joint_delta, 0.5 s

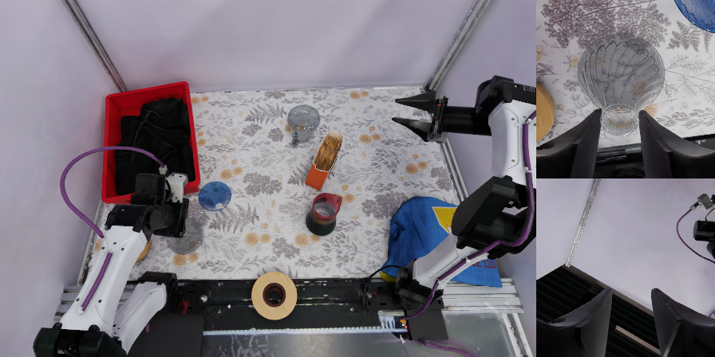R joints -22 100 98 -84 -72 66, 347 -262 349, 39 87 -31, -86 22 -46, 39. L joints -5 53 36 -50 4 5, 177 291 94, 40 -7 -91, -18 -98 0, 35. Camera -110 27 892, 48 1 -88, -1 -100 -2

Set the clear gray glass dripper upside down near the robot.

R500500500500500500501 L501505484475504501465
